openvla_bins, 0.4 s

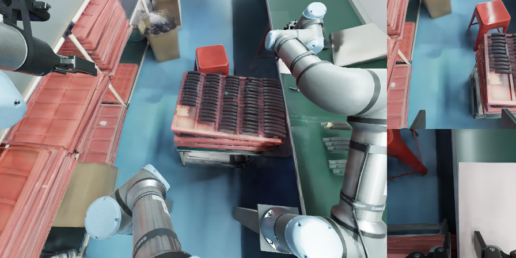R 516 -416 961, 7 21 98, 99 8 -9, 31. L -315 -160 453, 7 -10 99, 99 8 -6, 88. Camera 758, -5 -40 -92

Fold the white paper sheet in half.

128 128 128 128 128 128 1 128 128 128 128 128 128 255
